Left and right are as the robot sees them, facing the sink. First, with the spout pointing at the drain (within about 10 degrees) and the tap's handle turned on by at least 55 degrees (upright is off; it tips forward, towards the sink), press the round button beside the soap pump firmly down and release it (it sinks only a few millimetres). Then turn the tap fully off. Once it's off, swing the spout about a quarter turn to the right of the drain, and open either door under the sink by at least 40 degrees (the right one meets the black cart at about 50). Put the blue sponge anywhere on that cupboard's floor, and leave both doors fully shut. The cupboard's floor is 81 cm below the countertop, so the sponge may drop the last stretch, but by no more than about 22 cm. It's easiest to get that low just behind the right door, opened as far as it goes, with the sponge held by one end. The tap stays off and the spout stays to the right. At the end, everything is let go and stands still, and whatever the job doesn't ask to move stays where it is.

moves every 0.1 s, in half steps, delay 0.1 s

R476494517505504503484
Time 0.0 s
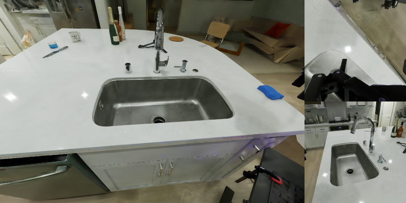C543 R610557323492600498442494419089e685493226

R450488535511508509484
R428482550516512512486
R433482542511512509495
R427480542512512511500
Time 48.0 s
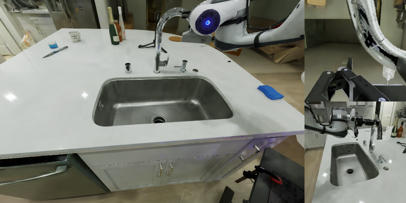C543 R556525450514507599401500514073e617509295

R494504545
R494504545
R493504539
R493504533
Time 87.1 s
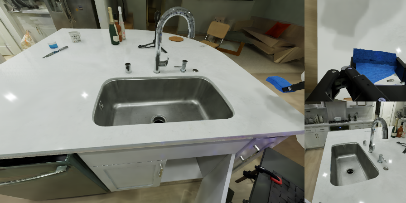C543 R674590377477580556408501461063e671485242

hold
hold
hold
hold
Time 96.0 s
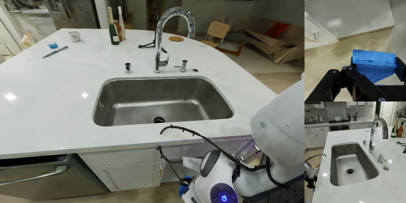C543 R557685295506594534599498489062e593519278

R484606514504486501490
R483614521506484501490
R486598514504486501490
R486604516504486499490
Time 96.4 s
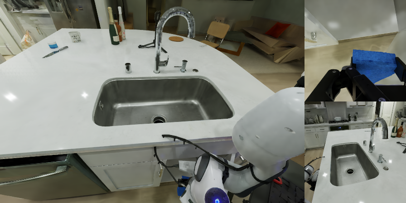C543 R556696299505592538600496496062e587530279

R486606518506486499490
R487614524508484501490
R490598517508488501490
R490604517508486501490
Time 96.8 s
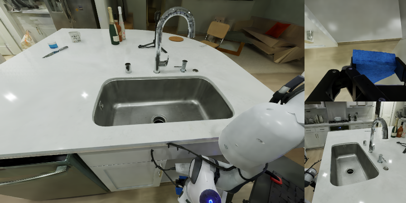C543 R555707303504591541600494504062e583540280

R491606519508486501490
R489614524510484501490
R492598517508488501490
R492604517508486501490
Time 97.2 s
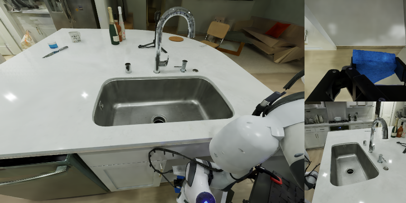C543 R554718307502590544599492510062e580551280

R493608519508484501490
R491616523510482501490
R494600517508486501490
R496606517508484501490
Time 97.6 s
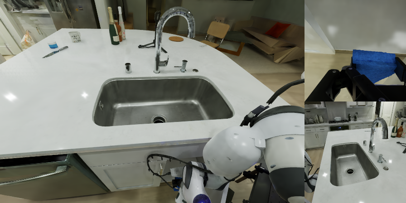C543 R554730312500587549598490517062e579565280

R494610517508482499490
R495618523508480499490
R496602515506484499490
R503602524508482499490
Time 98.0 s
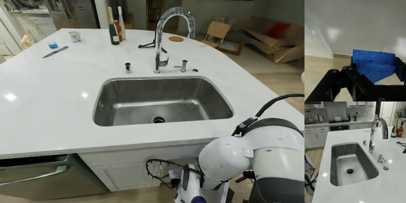C543 R553740315498585552597488522062e580575280

R506602531510482499490
R510604541514482498490
R520592556516484500490
R531578564518486501490e540596515
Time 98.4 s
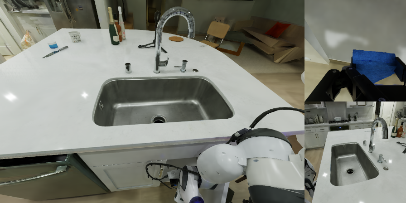C543 R553749322496582557595485528062e582586280

R533562564519490503490e539578519
R540546567519494505490
R542532571519498507490
R541526561517500508490
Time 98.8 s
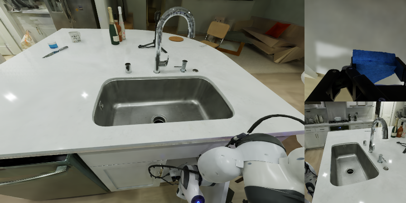C543 R558754336494574567593480531062e586595282

R539520551515500508490
R538518539511500509490e523528519
R535518532509500509490e523524523
R531520520505500507490
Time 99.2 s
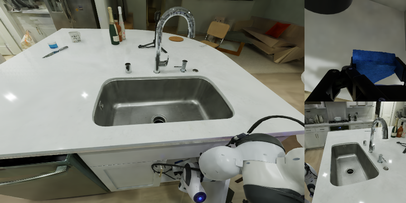C543 R562753345493568573593478529062e587597283

R532520510503502508490
R527520502503502508490
R524520497503502508490
R525522494501500506490e519514520
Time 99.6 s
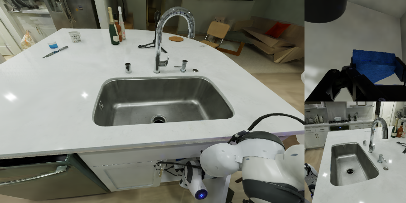C543 R564752350492565576593478528062e589597285

R527522494501500506490e519514524
R530522496501502506490
R530520496499502506490
R525520490499502506490
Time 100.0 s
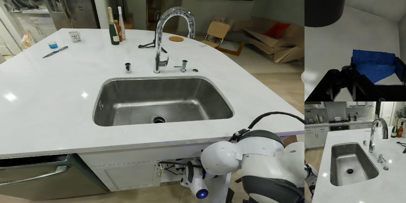C543 R565751353492562578593477528062e590597287

R520522481497502506490
R517522477497502506490
R515524476497500506490
R517524475497500506490
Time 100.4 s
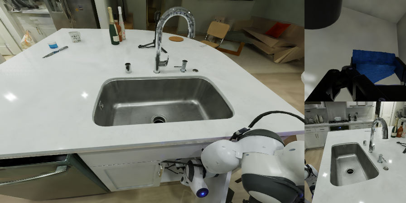C543 R566751354492562578593477528062e590598288

R517524473497500505490e512510511
R515522478e512510511
R512516486
R506508497
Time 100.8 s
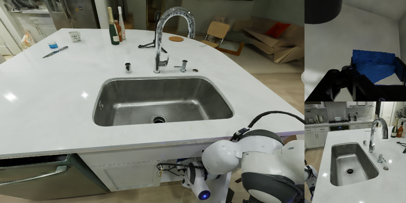C543 R568753351491562578594479528062e591598289

hold
R496498503
R494498501
R494498501
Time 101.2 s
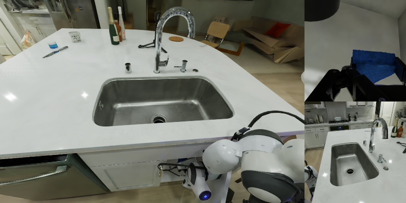C543 R569754351491563577594479528062e592599289

R494498501
hold
hold
hold
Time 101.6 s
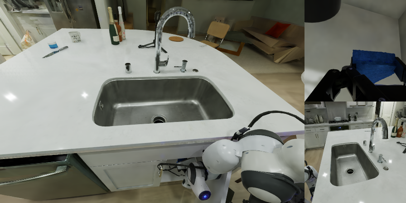C543 R568754351491562578594480528062e592599289

hold
hold
R500500500500500500523
R500500500500500500523
R500500500500500500523
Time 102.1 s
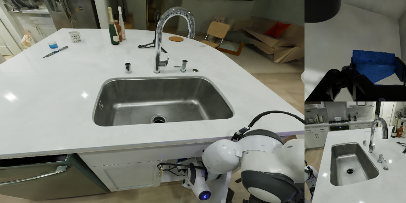C543 R568754351491562578594480528065e592599289

R500500500500500500516
R500500500500500500508
hold
hold
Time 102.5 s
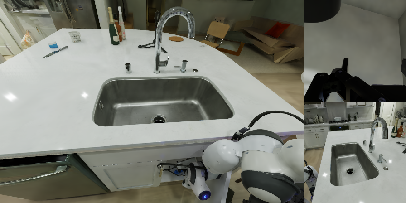C543 R568754351491562578594480528085e592599289

hold
hold
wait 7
R489508477494500499500
R476516457488500498500
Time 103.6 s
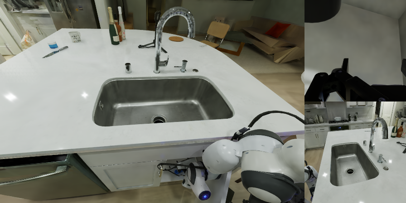C543 R568754351491562578594480528085e592599289

R462522433481500497500
R456526419477500495500
R467520436481502495500
R471514435481502495500
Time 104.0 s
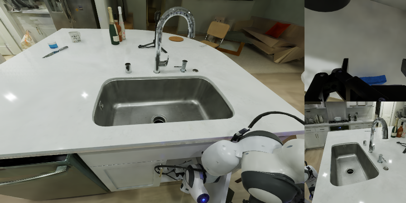C543 R563756342490568572594482530085e591599288

R472512431479502495500
R474510427477502493500e497488506
R480504442483502494500e499488506
R483502452483502494500
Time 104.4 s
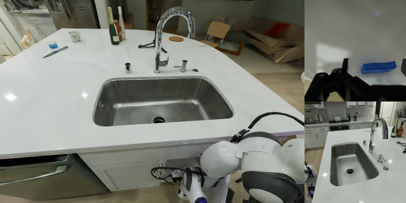C543 R557759332490574566593484532085e591599288

R492502459485504494500
R497502462485504492500
R497502466485504492500
R498500470487504494500
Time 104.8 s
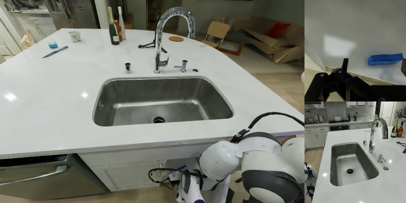C543 R554759326490578562593485533085e590598287

R501500476489504493500
R501500478489504495500
R503500479489504495500
R501500480489504495500
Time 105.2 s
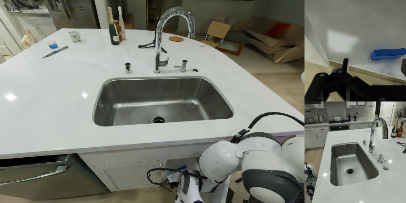C543 R552760322490580560593486534085e590598287

R503500481489504493500
R504500487491502493500
R507498491493502495500
R507498495495502495500
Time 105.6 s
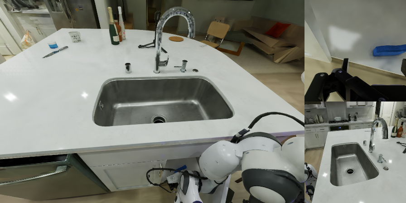C543 R552760320491581558593486534085e590598287

R508498497495504497500
R508498497495504497500
R508498497495504497500
R508498497495502497500
R506498499
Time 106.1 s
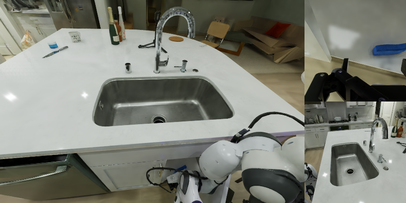C543 R552760320492582557593486533085e590597288

R506498499
R504498497
R504498497
hold
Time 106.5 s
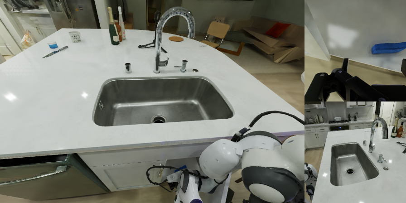C543 R552760320493583556593486533085e590597288

hold
hold
hold
hold
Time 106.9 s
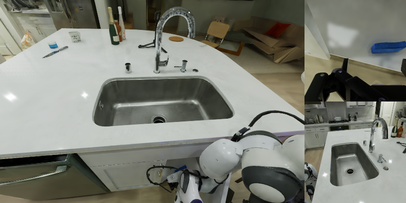C543 R553760319493583556593486533085e590596289

R498468486498516502460
R500438472495530505460
R498408460493544507460
R502386455493550509460
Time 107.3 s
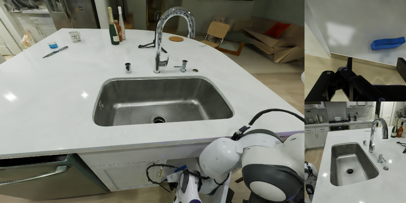C543 R552757317497584554596487526068e589593289

R508376454495554511460
R514374456495556511460
R520376455495556509460
R520378457495556509464e498376514
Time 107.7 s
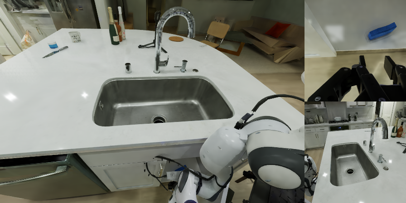C543 R550741309506587549600492502032e586578292

R520378457495556509473e504380512
R519378459497556508482
R517378459497558508491
R515378460497558508500
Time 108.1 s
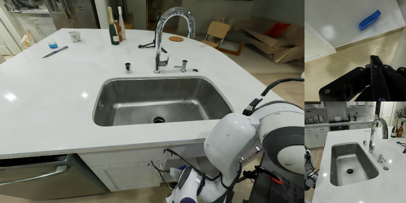C543 R551725301514590541597495476000e587562294

R515382462499558508500
R515386464499558508500
R515394464501558506500
R515400466501558506500
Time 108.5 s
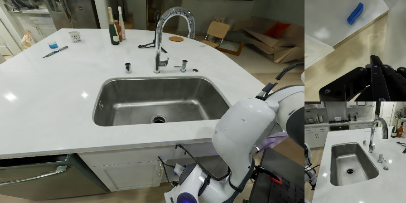C543 R552710293521592532587497451000e590548296

R513408466503558504500
R514416468505558503500
R512424468506558501500
R512430468506558499500
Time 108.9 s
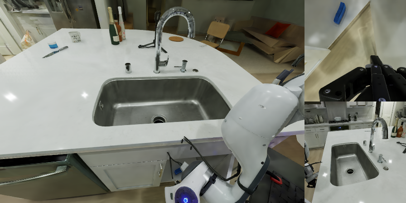C543 R554697286528593523571496429000e594538297

R510434470508558497500
R510438470508560497500
R508442473508560497500
R508444473508560497500e514460486
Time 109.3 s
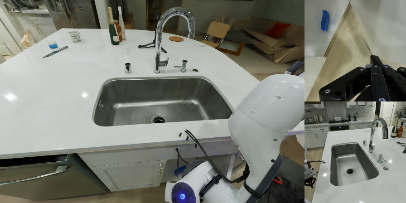C543 R556689279534593514549495413000e597532296

R508448473509558495500e512462486
R509448475509558493500
R506450473509558493500
R506450473509558493500
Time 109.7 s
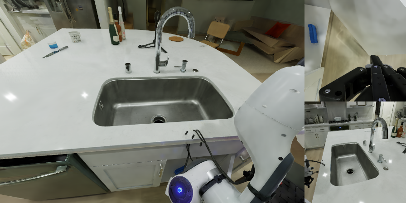C543 R558682273540592504523494403000e599527296

R506452473509558493500
R508452473509560493500
R508454473509560493500
R510456472509558493500
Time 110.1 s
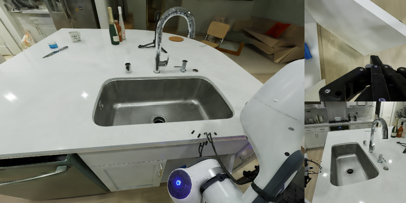C543 R560676267543590493496495400000e601524295

R514460470509558491500
R518464467507558491500
R527474464505558491500
R535482461505560491500e523470495
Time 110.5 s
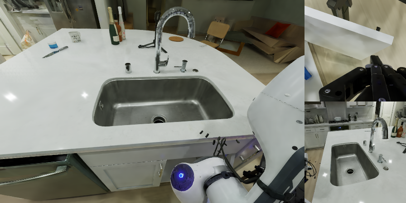C543 R564671260545587481466497406000e605520296

R545496459503554494500e520476497
R546504465503548494500
R543510474505540493500
R525508489505528495500
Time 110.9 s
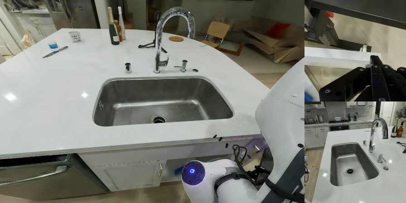C543 R572671253544585470448497415000e607519297

R516508496506524497500
R508508497506522499500
R508508497506520499500
R506506499504518499500
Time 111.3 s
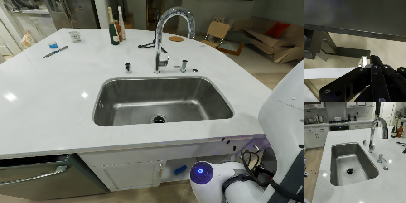C543 R577673249542584465439498420000e608518298

R502506502504516497500
R500506502504516497500
R498508502506516499500
R498508502506516499500
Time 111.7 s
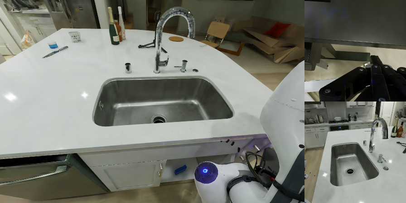C543 R581673248542583463435498424000e609519299

R496508503506514499500
R491506505504510499500
R485504508504508499500
R481504511504508499500
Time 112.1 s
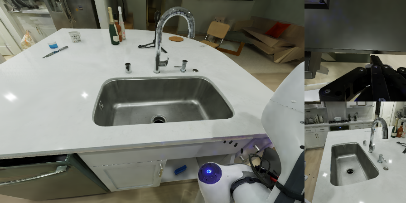C543 R583674247541583461433499426000e609519299

R479504511504508501500
R479504511504506501500
R481504511504506501500
R483504510504506499500
R485502508
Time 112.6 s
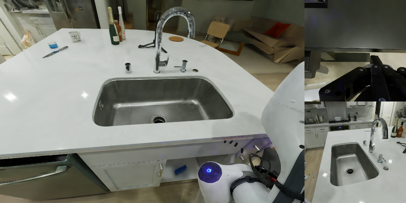C543 R582674247540583461432499427000e609519299

R489502506
R494502501
hold
hold
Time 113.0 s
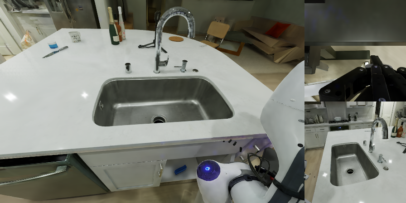C543 R580674248539584461430500429000e609519299

R502502498
R502502498
hold
hold
hold
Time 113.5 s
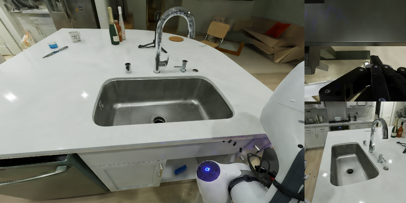C543 R580674248539584462430500428000e609519299

hold
R509516495
R517530490
R516544488
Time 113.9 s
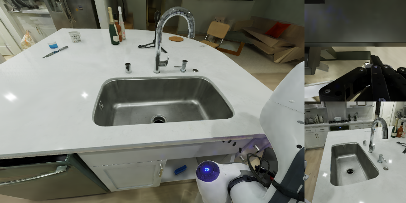C543 R581675248541583462430501428000e608520299

R511552488
R501552492
R494550497503498506500
R486538504503498508500
